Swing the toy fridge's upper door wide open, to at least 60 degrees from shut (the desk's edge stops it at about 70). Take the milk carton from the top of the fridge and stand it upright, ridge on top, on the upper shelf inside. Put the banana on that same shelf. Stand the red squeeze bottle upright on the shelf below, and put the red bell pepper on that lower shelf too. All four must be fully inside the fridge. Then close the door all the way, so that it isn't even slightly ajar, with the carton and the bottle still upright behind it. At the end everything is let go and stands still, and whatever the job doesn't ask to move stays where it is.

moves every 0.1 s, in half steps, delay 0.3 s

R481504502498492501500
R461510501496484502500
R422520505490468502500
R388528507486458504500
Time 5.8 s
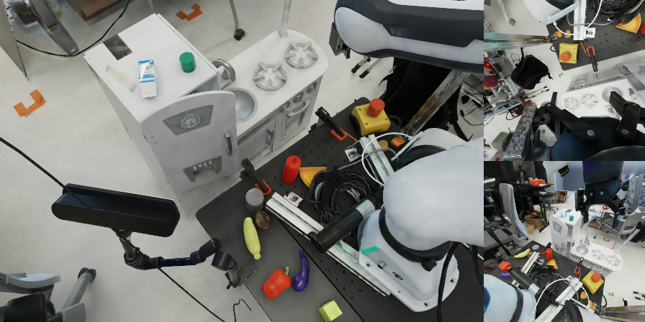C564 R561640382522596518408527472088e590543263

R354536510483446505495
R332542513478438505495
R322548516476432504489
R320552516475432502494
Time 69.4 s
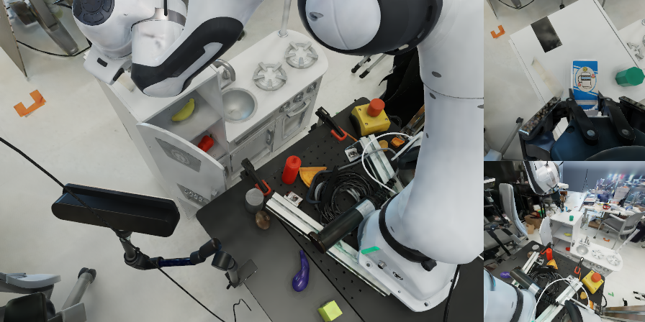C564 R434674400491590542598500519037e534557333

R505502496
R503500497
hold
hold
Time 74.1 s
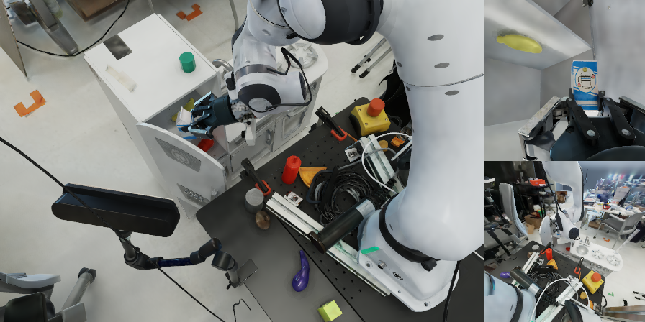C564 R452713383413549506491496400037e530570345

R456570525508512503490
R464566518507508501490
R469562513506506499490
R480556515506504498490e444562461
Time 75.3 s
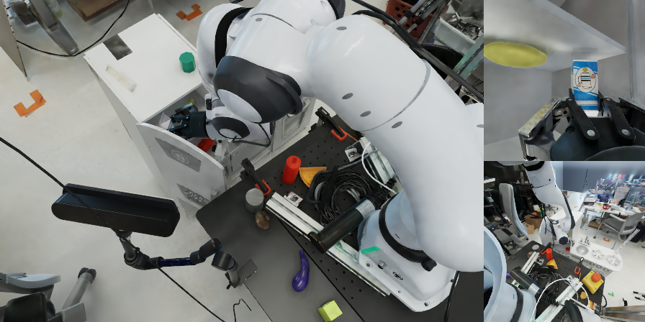C564 R435726390410539521477501403037e511590336

R509524501
R504518500
R503510501
hold
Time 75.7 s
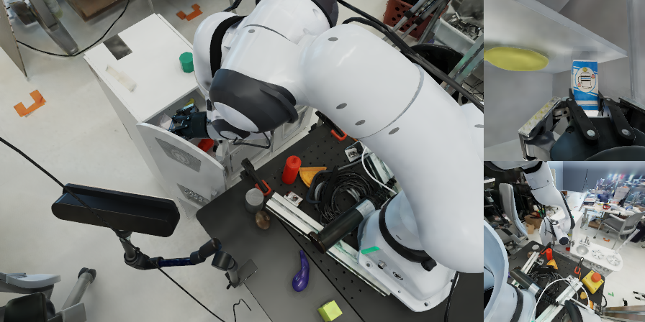C564 R436728390411540521477501403037e509592334

hold
hold
hold
hold
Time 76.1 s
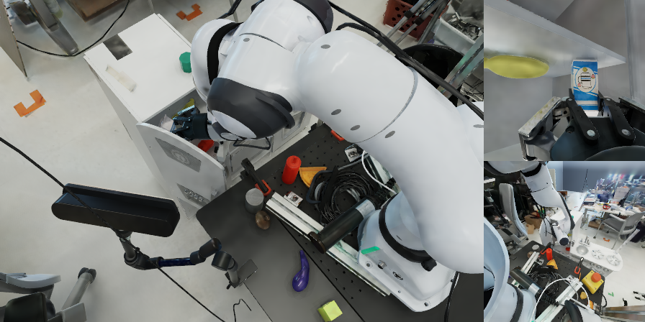C564 R436730390411541521478500403037e508593333

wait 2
R500498500500500500536
R500498500500500500536
R500498500500500500536
R500498500500500500528
R500498500500500500515
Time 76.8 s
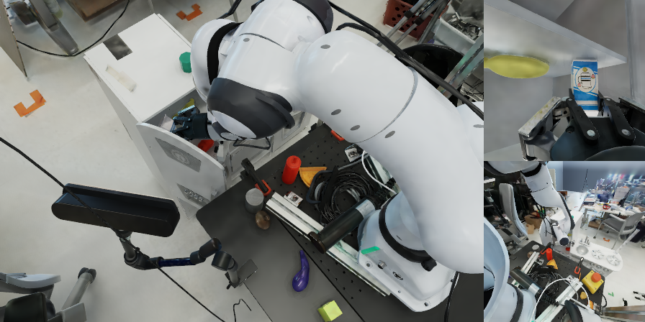C564 R436730390411541521478500403045e508594333

hold
hold
hold
hold
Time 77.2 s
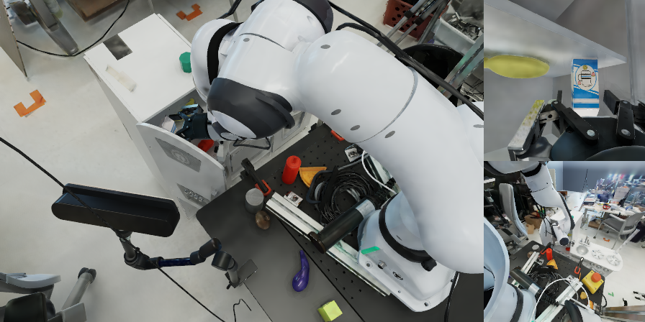C564 R436730390411541521478500403072e508593333

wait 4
R517490495497498497500
R533480490493496494500
R555464481491492489500e506448473
R571450474487490486500e511428465
R584434462486484482500
R589424449485478480500
R597414441485474480500
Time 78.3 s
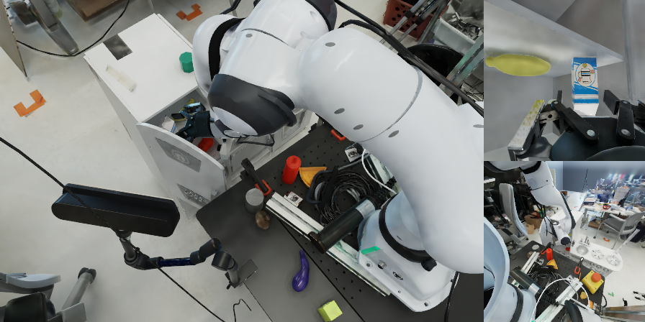C564 R441727391412544518479498402072e509589332

R603410441485472480500e550390463
R612402437487466484500e561392469
R617396432486460487500
R620390431483454496500
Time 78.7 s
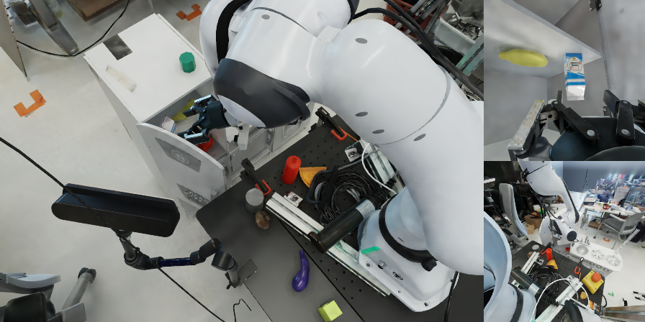C564 R454717385416554504491493401072e514576329

R625386436484450503500
R630386442483444512500
R634386451481440517500
R639388458482436525500
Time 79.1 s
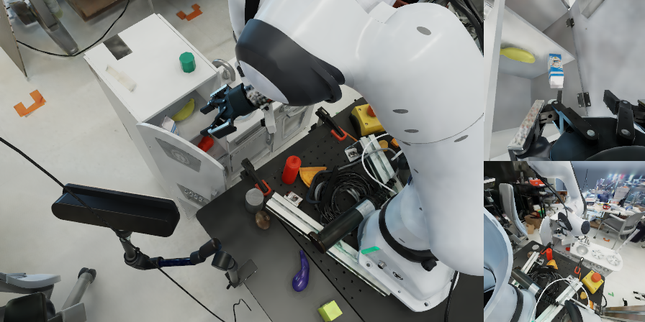C564 R472703377421559481513487402072e523563328

R645392464487430530500
R645406462498430536495e565494566
R644422460506430539495e566494559
R611448459512446532495
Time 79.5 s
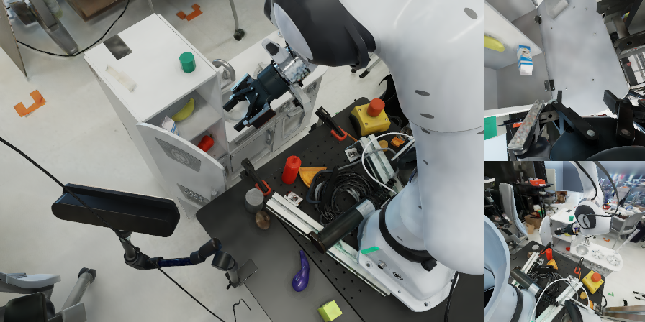C564 R493686369427547451546480413072e534557333

R579466462513462525500
R549478466514476518500
R536484472514484513500
R534482477515490509500
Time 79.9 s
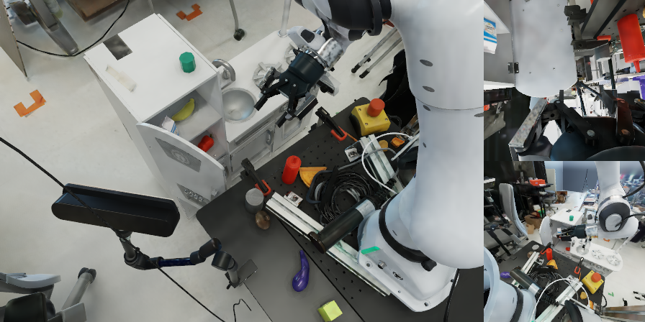C564 R512678363437538432571492430067e546555341

R538486477514494507500
R536494473512494503500
R535500470511492504500
R539504468510490502500
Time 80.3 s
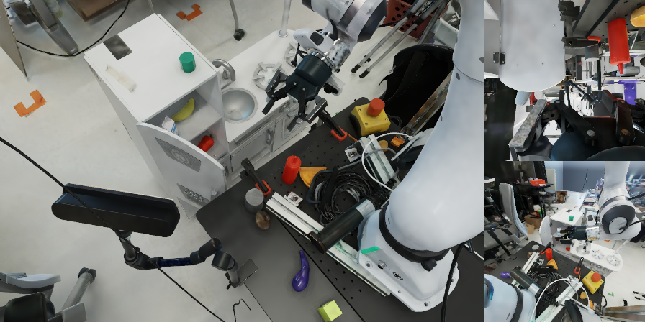C564 R516676359439537430575500434067e562550343

R542506467512490502500
R548510460511490500500
R552512454512490497500
R551516452507490491500
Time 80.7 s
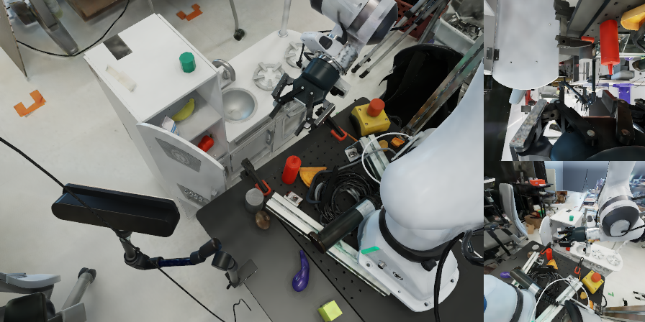C564 R520676355441539429578504437067e572547342

R549520451504490483500
R535514465503492486500
R519508479503494488500
R511502491503496492500
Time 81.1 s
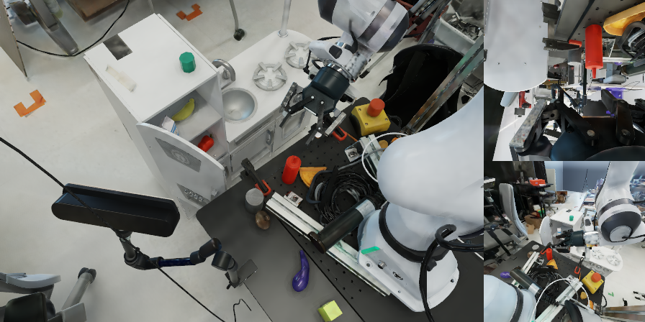C564 R527679349444542429580504440067e579546340

R509500496503496492500
R510500498501496493500
R508500499502496495500
R506500498502496495500
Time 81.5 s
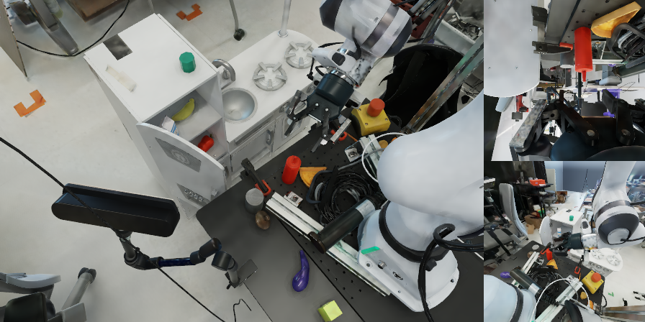C564 R528680347446544428580502440067e580545339

R504500498
hold
hold
hold
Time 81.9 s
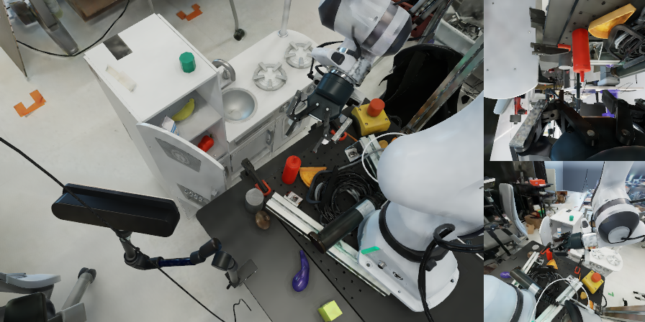C564 R529680347448545428581500442067e579545338

hold
hold
R495520493
R491538484
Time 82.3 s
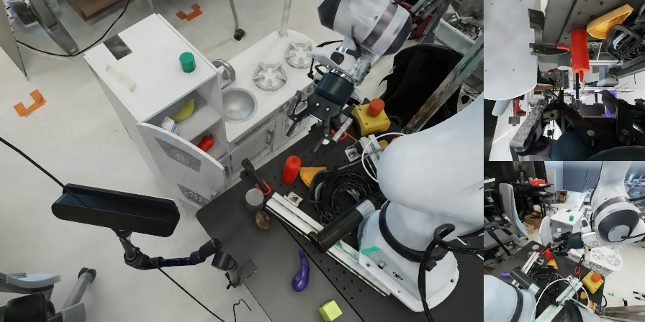C564 R529680346449546428582500442067e579545338

R485558476
R476574469497498503500
R472574471496496506500e525552579
R469572474497498508500e535558581
R472556481496498511500
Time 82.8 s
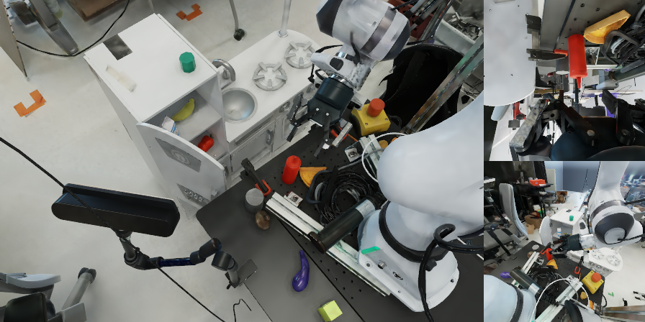C564 R529685344450549428582498442067e579546340

R482542488495500509500
R489524496495502509487
R490514502497502508487e527524528
R490508507499500507488e524520520
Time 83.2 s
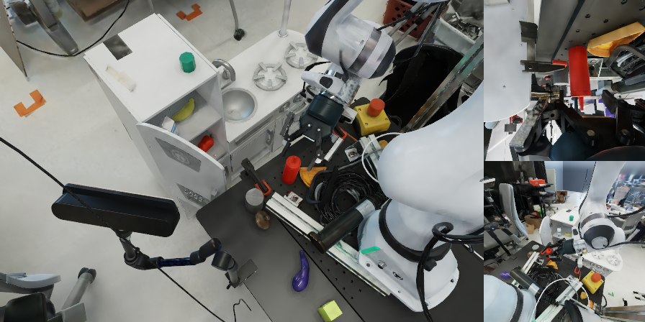C564 R526694340451548427583498444067e581550347

R491506508499500507500
R490506507499500507500
R491506504498500505500
R491506504498500505500
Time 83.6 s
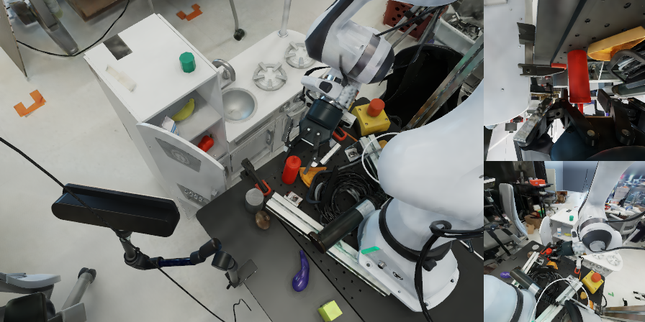C564 R526695339451548427583499444055e583552349

R493506503
R495504504
R497502503
R501500502501500502489
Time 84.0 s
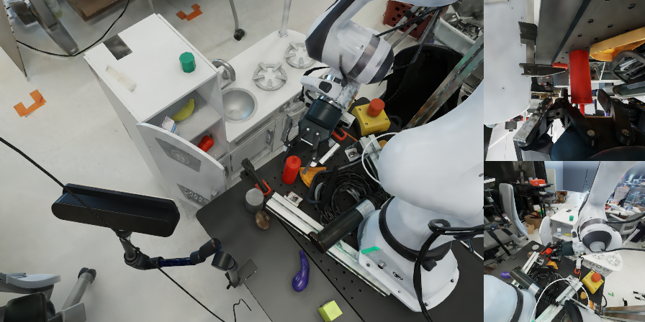C564 R525695340450546427582499443055e585553350

R502498499501500502489
R502496499500500500489
R501496497
R501496497
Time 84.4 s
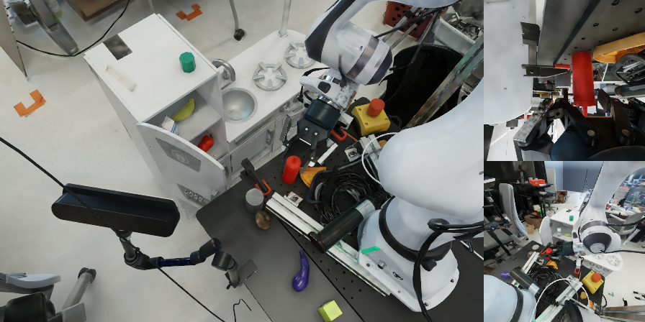C564 R525696340449545427582500443044e585555352

R501496497
R501496497
R501496497
R501496497
R501496497
R501496497500500500460
R501494497500500500460
R501494497500500500460
R501494497500500500467e526500495
